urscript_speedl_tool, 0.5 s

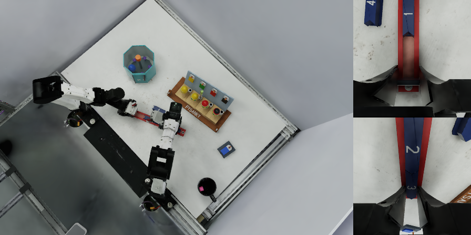R -13 1458 267, -15 99 6, 36 -1 93, 19. L -238 1467 356, 71 64 -29, -37 0 -93, 40. Camera 1487, 0 98 22, 100 0 0

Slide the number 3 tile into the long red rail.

speedl(in_tool([0.025, -0.001, 0.004, 0.00, 0.00, 0.00]), a=5) # right
rq_move(255) # right
speedl(in_tool([0.000, 0.001, 0.000, -0.01, 0.00, 0.01]), a=5) # left
rq_move(255) # left
